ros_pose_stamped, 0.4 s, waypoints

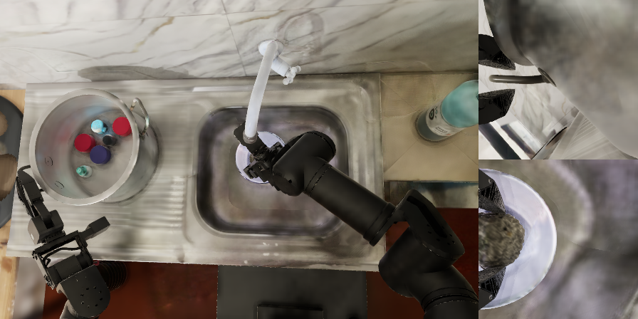R 445 87 16, 26 21 -94, 64 -77 0, 72. L 355 645 283, 84 55 4, -39 64 -67, 26. Camera 297 6 1008, 14 15 -98, 2 -99 -14
right_pose: {position: {x: 0.4449, y: 0.0867, z: 0.0157}, orientation: {x: -0.927, y: -0.335, z: -0.161, w: 0.055}}
right_gripper: {position: 0.0715}
left_pose: {position: {x: 0.3551, y: 0.6452, z: 0.2829}, orientation: {x: -0.423, y: 0.551, z: -0.054, w: 0.717}}
left_gripper: {position: 0.0262}

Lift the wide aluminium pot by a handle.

right_pose: {position: {x: 0.4460, y: 0.0880, z: 0.0173}, orientation: {x: -0.926, y: -0.334, z: -0.165, w: 0.059}}
right_gripper: {position: 0.0240}
left_pose: {position: {x: 0.3557, y: 0.6441, z: 0.2831}, orientation: {x: -0.422, y: 0.550, z: -0.054, w: 0.718}}
left_gripper: {position: 0.0000}
